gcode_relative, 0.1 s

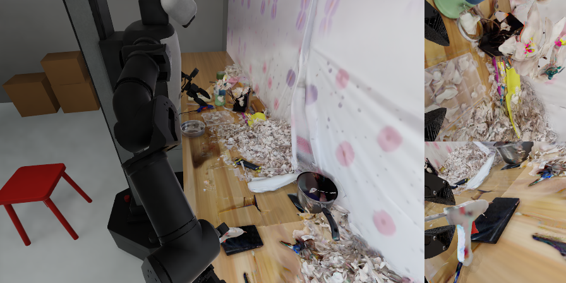R 188 -556 102, 46 60 -65, -71 -20 -68, 32. L 266 337 94, 78 -22 -58, -28 -96 -2, 92. Camera 115 -909 742, 10 79 -61, 99 -13 0

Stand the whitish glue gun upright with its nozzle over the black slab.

T1 G91 G1 X-2.4 Y0.4 Z-4.0 A0.3 B0.1 C0.5 S0.0
